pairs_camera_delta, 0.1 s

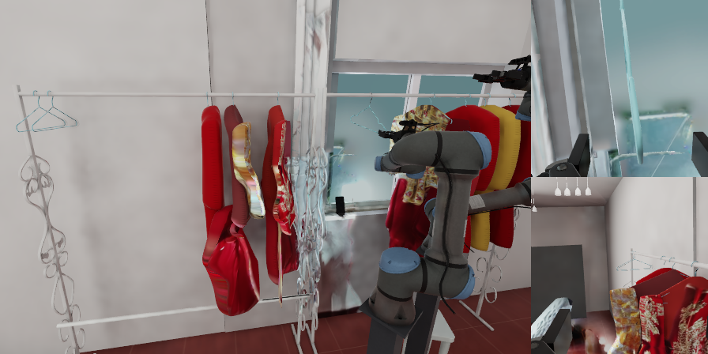R 918 -433 1054, -99 -14 -3, 1 -25 97, 87. L 660 -246 1370, -18 -39 90, 98 2 20, 70. Camera 1781, 0 -96 -28

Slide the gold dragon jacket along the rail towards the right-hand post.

R: position x=+0 y=+0 z=+0 rotation rx=+0.0 ry=-0.1 rz=+0.0 | L: position x=+1 y=-2 z=-10 rotation rx=+0.7 ry=+0.5 rz=-0.4 grip=+18
